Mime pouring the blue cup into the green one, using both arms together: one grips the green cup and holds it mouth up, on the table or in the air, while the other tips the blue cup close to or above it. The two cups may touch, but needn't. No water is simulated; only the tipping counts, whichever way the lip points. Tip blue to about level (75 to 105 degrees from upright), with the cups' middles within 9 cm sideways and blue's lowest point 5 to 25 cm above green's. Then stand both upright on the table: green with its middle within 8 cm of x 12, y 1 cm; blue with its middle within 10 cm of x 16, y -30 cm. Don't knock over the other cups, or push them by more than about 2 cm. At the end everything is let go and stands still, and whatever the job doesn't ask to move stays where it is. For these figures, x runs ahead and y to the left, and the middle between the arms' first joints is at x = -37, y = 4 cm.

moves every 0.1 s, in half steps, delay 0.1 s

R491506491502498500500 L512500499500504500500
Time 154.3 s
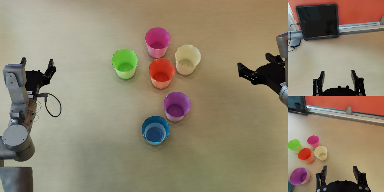C570 R570707348470560575593502536071e616699229 L426739363504528596600501495071e429731219

R481514484504496500500 L524500496500508500500
R459534463508490505500e507490444 L555500490498516500500
R442548447512486505500e502490422 L579502486498524500500
R428570426510482505500 L602502484498530500500
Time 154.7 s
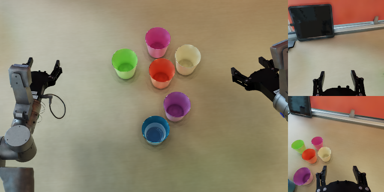C570 R563711343465553577591500541071e616699221 L436739362514528595599501485071e428731218

R416576419509482507500 L608502481498534500500
R415578415511482509500 L614500479498534500500
R413578415511480509500 L610500481498534500500
R415580413509480511500 L610496483498534500500
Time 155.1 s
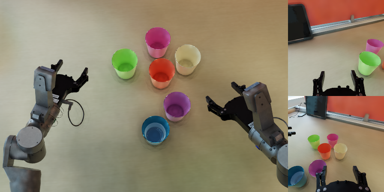C570 R546723328453542578585499553071e613698205 L459739358536529588592500462071e426731219

R413578415509480511500 L606498484498532502500
R415572415505484508500 L585500489498526502500
R414562417505486508500 L565500491498520502500
R422538425504492506500 L532500497500510500500
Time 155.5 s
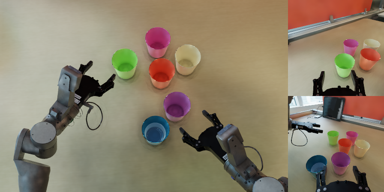C570 R529735313441532574578498563071e609697196 L476739355552531580584500446071e424730223

R429526432500496504500 L514500499
R448508454
R466504469
R485500487
